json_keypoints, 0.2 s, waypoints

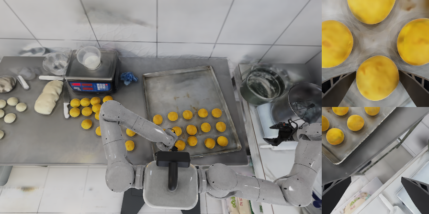R 284 -607 155, 27 34 -90, 79 -61 0, 89. L 205 3 25, 9 -6 -99, -54 -84 0, 84. Camera -14 49 1135, 41 1 -91, 5 -100 1
{"right": {"points": [251.7, -648.4, 263.0, 241.1, -574.0, 154.8, 327.0, -640.4, 155.2]}, "left": {"points": [193.7, 9.6, 144.6, 176.5, -40.6, 25.1, 232.9, 46.4, 25.4]}}

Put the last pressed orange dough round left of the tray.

{"right": {"points": [251.7, -648.3, 263.0, 240.7, -573.6, 154.8, 327.4, -640.8, 155.2]}, "left": {"points": [194.0, 9.6, 141.7, 180.8, -33.2, 22.4, 227.5, 38.8, 22.3]}}
